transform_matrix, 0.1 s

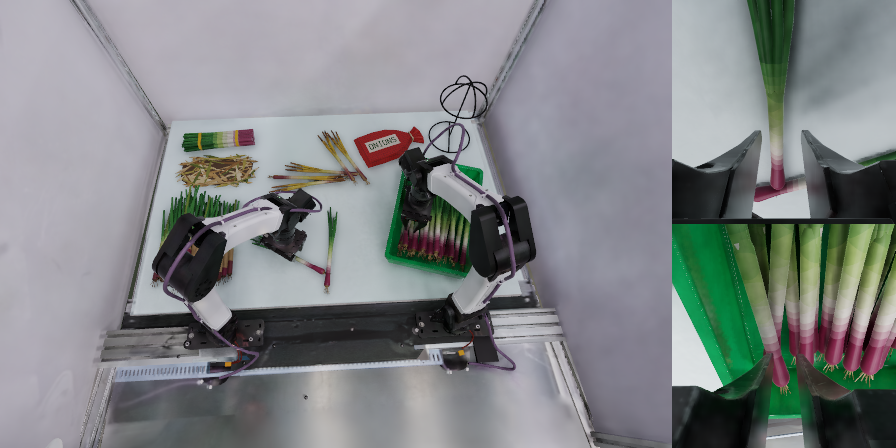R 270 -217 69, 8 -5 -100, -31 -95 3, 19. L 218 125 32, 9 15 -98, 86 -50 0, 34. Camera -169 13 963, 45 -1 -89, -5 -100 -1
right matrix: 0.948 -0.308 0.078 0.270 -0.305 -0.951 -0.052 -0.217 0.090 0.026 -0.996 0.069; gripper: 0.019
left matrix: 0.496 0.863 0.091 0.218 0.850 -0.505 0.149 0.125 0.174 0.003 -0.985 0.032; gripper: 0.034

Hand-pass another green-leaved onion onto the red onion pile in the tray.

right matrix: 0.945 -0.309 0.111 0.276 -0.307 -0.951 -0.035 -0.216 0.117 -0.001 -0.993 0.096
left matrix: 0.511 0.856 0.079 0.215 0.843 -0.516 0.151 0.129 0.170 -0.011 -0.985 0.023
